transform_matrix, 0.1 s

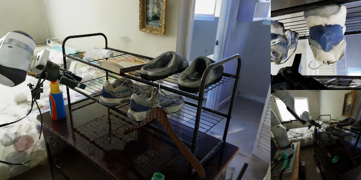R 525 130 257, 82 -30 -50, 34 94 0, 88. Camera 112 -642 576, 63 68 -38, 73 -68 0
matrix: -0.464 0.344 0.816 0.525 0.171 0.939 -0.298 0.130 -0.869 0.002 -0.495 0.257; gripper: 0.088

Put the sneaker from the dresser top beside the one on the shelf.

done
